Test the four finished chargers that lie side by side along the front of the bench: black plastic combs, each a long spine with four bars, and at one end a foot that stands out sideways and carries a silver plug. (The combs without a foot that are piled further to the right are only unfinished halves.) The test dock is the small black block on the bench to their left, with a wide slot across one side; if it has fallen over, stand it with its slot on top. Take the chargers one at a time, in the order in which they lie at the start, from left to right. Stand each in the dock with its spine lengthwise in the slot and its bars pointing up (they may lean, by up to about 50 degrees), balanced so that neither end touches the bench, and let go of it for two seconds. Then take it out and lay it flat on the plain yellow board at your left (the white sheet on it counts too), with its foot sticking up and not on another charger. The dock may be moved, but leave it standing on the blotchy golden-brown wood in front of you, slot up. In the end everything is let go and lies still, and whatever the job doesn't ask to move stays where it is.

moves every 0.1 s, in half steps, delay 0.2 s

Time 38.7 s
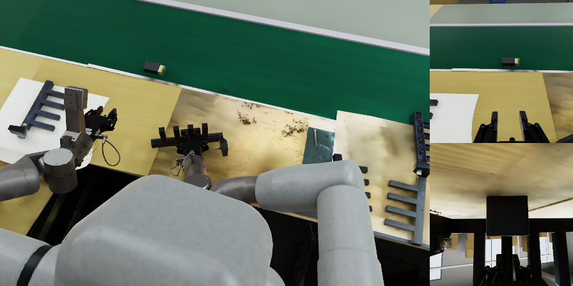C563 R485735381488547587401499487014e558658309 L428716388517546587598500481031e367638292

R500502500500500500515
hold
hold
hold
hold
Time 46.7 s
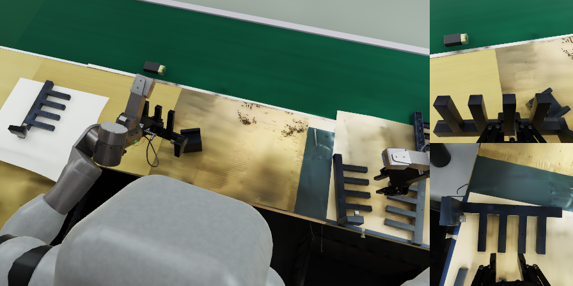C563 R616741342454589502503499600031e609647279 L460727387528573562591499459014e395691283

R506506498499504502500 L440498517482528516490
R501506498 L440502515482528518490
R501504498499502502500 L440502517482528518490e467404560
R499504498 L440504517483528520490e481412558
R501504498 L439504520485528521490
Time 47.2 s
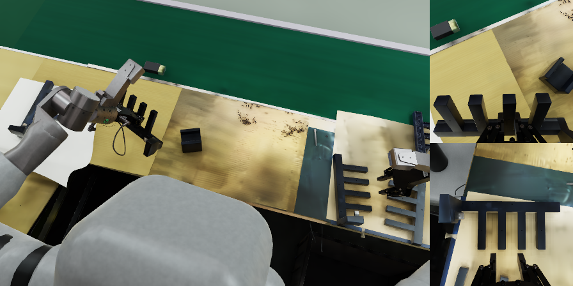C563 R618741341451587504507499600031e607649280 L447729389533586539577499436014e379669297

L444506516485528521490
L446506516485526521490
L446506516487528520490
L449508517487528520490
L450512515488528522490
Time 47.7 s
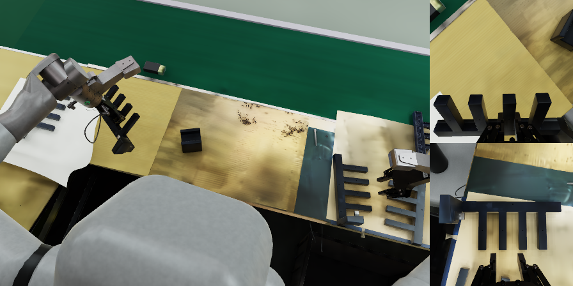C563 R618742341451587504507499600031e607649282 L433732391524596517557500418014e379655309

L452514514490528522490
L451516512490530524490
L450516513490530524490
L451518512492528523490
L448520513495528524490e520478527
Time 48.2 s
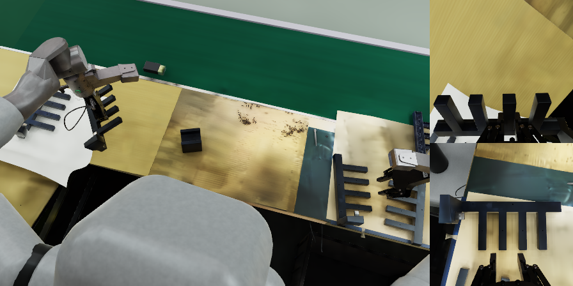C563 R618742341451587504507500600031e606649282 L420736393506600502533500406014e384650318

L449520511495530524490e520476525
L445518512498530528490
L453518510499526525490
L462518505497524520490
L471514506498520515490
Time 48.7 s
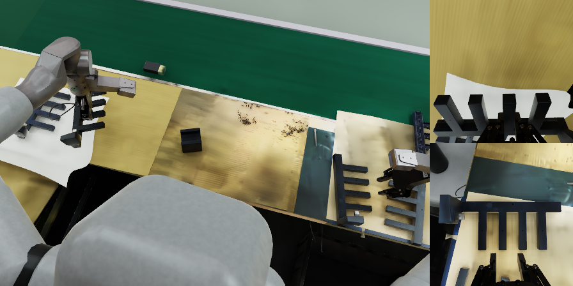C563 R618742341451587504507500600031e606649282 L406741396484599500508501400014e389647324

L483506505500510508490e507486510
L488506503500508506490e507482508
L481504506501510510490
L483506505501510510490
L488506503500510506490
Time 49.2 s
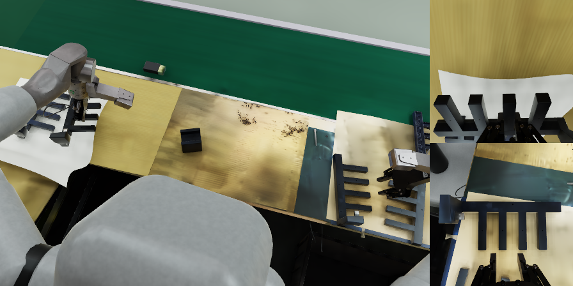C563 R618742341450587504507500600031e606649282 L400744397474596501495500400014e391645325

L491504505502508506490
L488504503502508506490
L490506501500508506490e506486507
L492506500499506504490e507486508
L495500504
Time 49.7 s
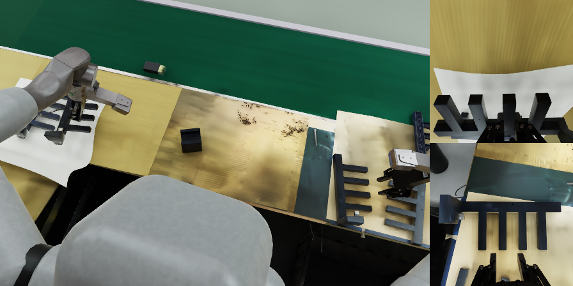C563 R618742341450587504507500600031e606649282 L397745398468595504489500401014e391645326

L497498505
hold
hold
hold
hold
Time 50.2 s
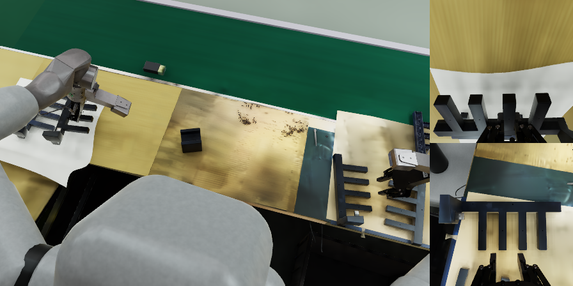C563 R618742341450587504507500600031e606649282 L396746398467594504487500401014e392643327

L491502505502506506490
L479506508503512512490
R487526498 L479524506504514513490
R472552496 L483542505503512512490
R472546489496498501500 L487536500500508508490
R472544489e484526509 L491530496
R472552496 L498532499
